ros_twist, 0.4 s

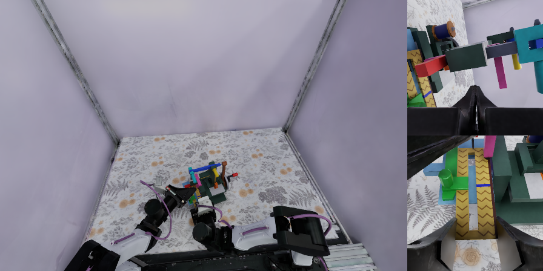R 228 54 86, 94 23 -24, 24 -97 3, 45. L 275 82 168, 76 -65 -3, -16 -23 96, 0. Camera -95 53 879, 70 -5 -72, -9 -100 -2

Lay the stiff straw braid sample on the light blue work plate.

right_twist: {linear: {x: 0.000, y: 0.000, z: 0.000}, angular: {x: 0.00, y: 0.00, z: 0.00}}
right_gripper: {position: 0.006}
left_twist: {linear: {x: 0.000, y: 0.001, z: 0.001}, angular: {x: 0.00, y: 0.00, z: 0.00}}
left_gripper: {position: 0.000}
